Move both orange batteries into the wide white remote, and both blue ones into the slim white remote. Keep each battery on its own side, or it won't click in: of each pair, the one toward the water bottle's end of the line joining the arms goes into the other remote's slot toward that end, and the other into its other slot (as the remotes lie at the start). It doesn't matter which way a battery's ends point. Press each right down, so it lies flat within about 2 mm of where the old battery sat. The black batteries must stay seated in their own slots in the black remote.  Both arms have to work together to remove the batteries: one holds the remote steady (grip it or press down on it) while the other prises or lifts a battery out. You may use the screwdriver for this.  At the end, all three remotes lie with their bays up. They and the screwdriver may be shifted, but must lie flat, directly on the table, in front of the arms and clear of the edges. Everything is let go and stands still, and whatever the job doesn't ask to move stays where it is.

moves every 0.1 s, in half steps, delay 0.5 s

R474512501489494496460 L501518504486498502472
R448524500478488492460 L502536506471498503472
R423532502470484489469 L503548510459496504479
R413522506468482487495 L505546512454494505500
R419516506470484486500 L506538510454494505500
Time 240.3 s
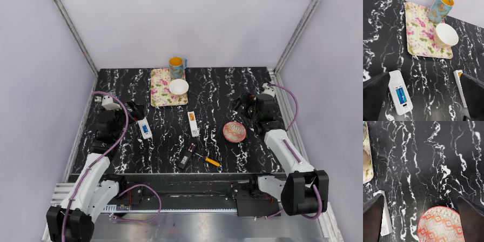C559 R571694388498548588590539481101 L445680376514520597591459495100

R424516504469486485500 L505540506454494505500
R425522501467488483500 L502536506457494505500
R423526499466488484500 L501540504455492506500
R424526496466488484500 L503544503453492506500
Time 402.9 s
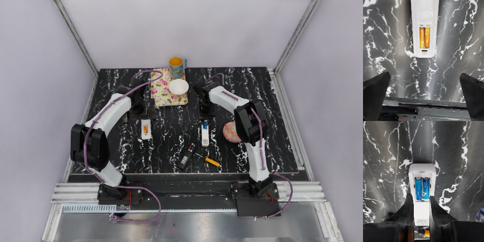C559 R530730384503599511600498496022 L451707373497596528599499513100

R495482504 L501498502507500502500
R498490501 L501496502507500502500
R502494499 L500496503
R500494500
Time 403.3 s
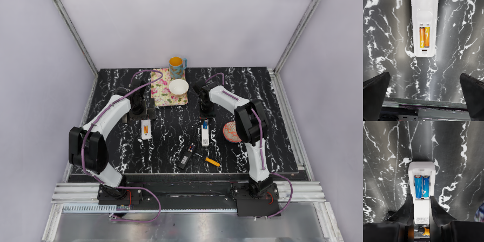C559 R530729384503599511600498496022 L451706373497595531599499513100

R498494501
R498494501
R498494501
R498494501
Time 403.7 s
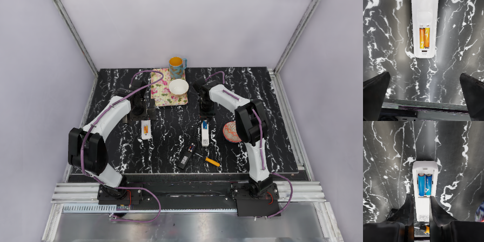C559 R529727384501599511600499496022 L451706373496594533599500513100

R498494501
hold
hold
hold
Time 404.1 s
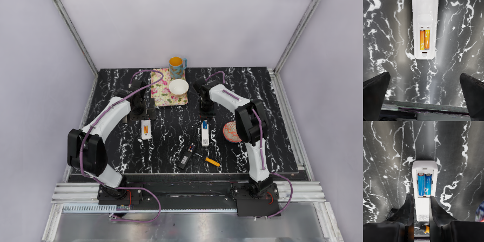C559 R529727384501599511600499496022 L451706373495594535599500514100

hold
hold
R500504500500500500478
R500504500500500500478
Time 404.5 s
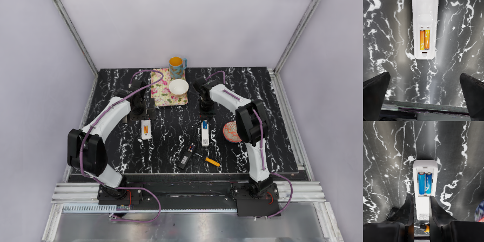C559 R529726384501599512600500496022 L451706373495594535599500514100

R500514500500500500487
R498520501
R498526501
R500532500
R503534497
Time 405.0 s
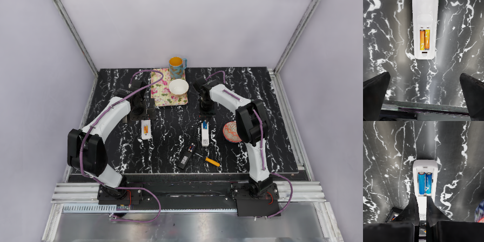C559 R529726384500599512600500496007 L451706373495594535599500514100

R503534495
R502532496
R502532496
R503532497
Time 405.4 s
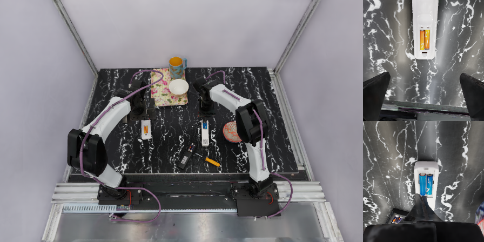C559 R529727385500599513600501496000 L451706373495594535599500514100

R503534495
R505540493495500497500
R507546489493500495500
R507544489493500495500
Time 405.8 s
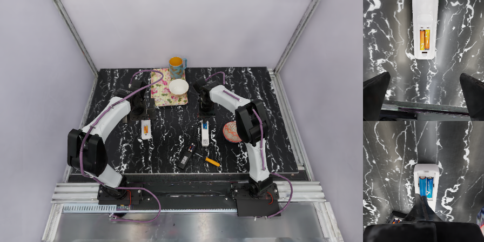C559 R529728385500599513600501496000 L451706373495594535599500514100

R508548488490500495500
R508550488489500493500
R510554487488500492500
R510558484487500490500
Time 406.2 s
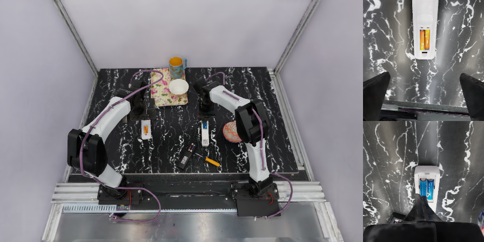C559 R529729385499599514600501496000 L451706373495594535599500514100

R511556485488500492500
R511548488489500493500
R511544488489500493500
R510544487489500493500
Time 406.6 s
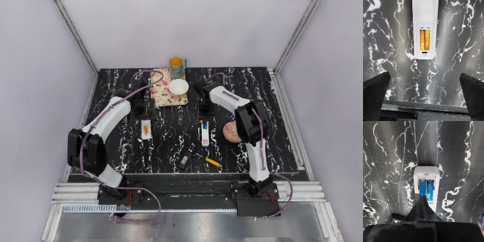C559 R529730385499599514600501496000 L451706373495594534599500514100

R508544488491500492500
R510544487491500492500
R510542487492500494500
R511534488492500494500
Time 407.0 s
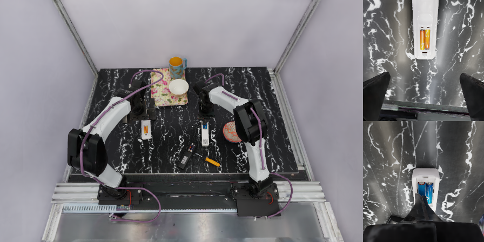C559 R529731385500599512600500496000 L451706373495594534599500514100

R511530488493500495500
R508530488493500495500
R505502493497500497500
R499472498500500500500
R502436496504500499540
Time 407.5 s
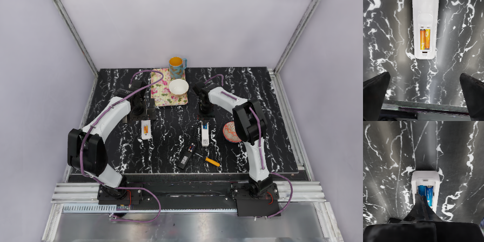C559 R529733385501599511600500496000 L451706373495594534599500514100

R502400493508500501540
R505374490523500502540
R507354489537500503540
R506354485547500502540
R505374478547500500540
R503422485534502500524
R500458500523506499516
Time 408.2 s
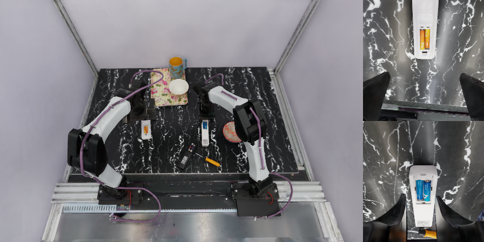C559 R530730383502600509600498496039 L451706373495594534599500514100

R501476510516506500505
R499480511513506500500
R496480508511504501500
R495480507510504502500
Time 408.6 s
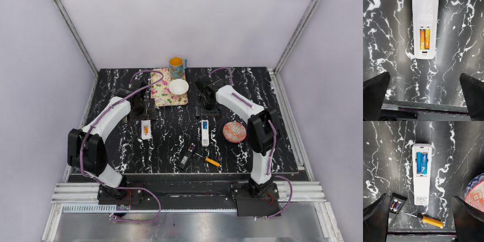C559 R531712380500596526600500499090 L451706373495594534599500514100

R494482505510504502500
R495482504508502504500
R497484503505502503500
R498488501
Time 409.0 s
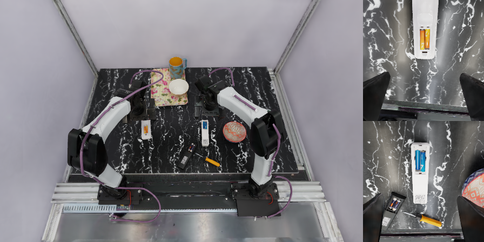C559 R531710380502595530600499498100 L451706373495594534599500514100

R500496500
hold
hold
hold
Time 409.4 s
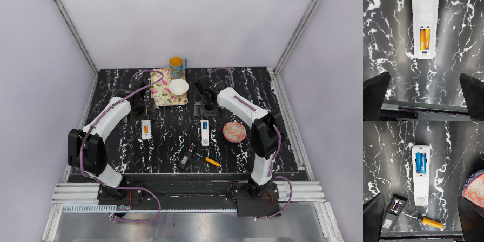C559 R531709381502594533600499496100 L451706373495594534599500514100

hold
hold
hold
hold
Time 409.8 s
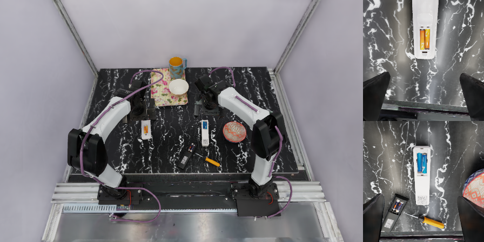C559 R531708381501594534600500496100 L451706373495594534599500514100

hold
hold
hold
hold
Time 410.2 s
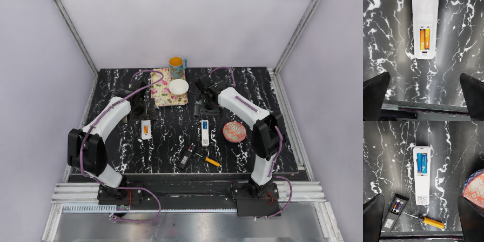C559 R531708381501594534600500496100 L451706373495594534599500514100

hold
hold
hold
hold
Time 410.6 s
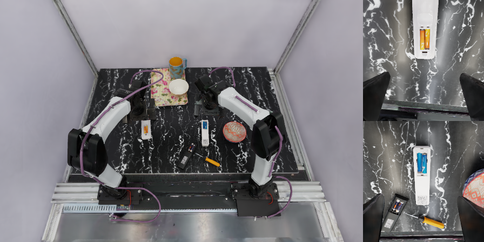C559 R531708381501594534600500496100 L451706373495594534599500514100

done
